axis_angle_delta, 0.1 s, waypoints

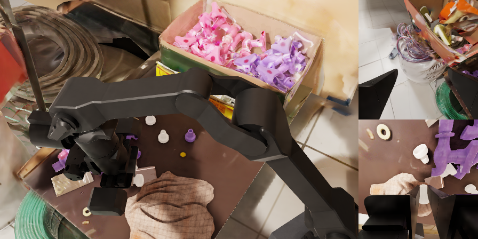R 288 -45 51, -5 -22 -97, 79 -60 10, 10. L 352 308 297, 78 -1 -63, 0 -100 2, 86. Camera -49 43 655, 54 -32 -78, -51 -86 0

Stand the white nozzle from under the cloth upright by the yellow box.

right position: 1.1 -6.1 6.7; rotation: 0.49 -0.80 -0.35 29.0; gripper: 0.5
left position: 0.0 0.0 0.0; rotation: 0.90 -0.35 -0.28 0.1
